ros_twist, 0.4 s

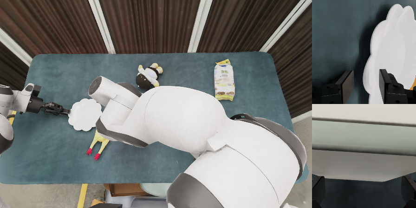R 466 25 65, -5 -49 -87, -100 5 4, 80. L 505 441 27, -1 -77 -64, -1 -64 77, 30. Camera 215 -24 845, 39 2 -92, 3 -100 -1

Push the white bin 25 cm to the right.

right_twist: {linear: {x: 0.009, y: -0.116, z: 0.002}, angular: {x: 0.00, y: 0.02, z: 0.01}}
right_gripper: {position: 0.080}
left_twist: {linear: {x: 0.000, y: 0.000, z: -0.001}, angular: {x: 0.00, y: 0.00, z: 0.00}}
left_gripper: {position: 0.030}
